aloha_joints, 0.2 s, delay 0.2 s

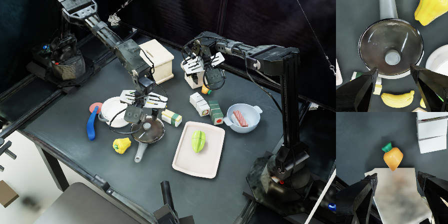R joints -25 24 -3 -12 65 -163, 229 -50 83, 19 -2 -98, -79 58 -17, 55. L joints -10 25 -9 0 73 59, -74 4 103, 0 0 -100, -35 94 0, 44. Camera -605 -449 915, 55 37 -75, 57 -82 1
[-0.180, 0.439, -0.161, -0.002, 1.272, 1.032, 0.71, -0.431, 0.426, -0.060, -0.203, 1.138, -2.843, 0.90]

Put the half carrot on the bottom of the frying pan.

[-0.179, 0.496, -0.101, -0.001, 1.161, 1.019, 0.73, -0.487, 0.358, 0.054, -0.122, 1.009, -2.671, 0.92]
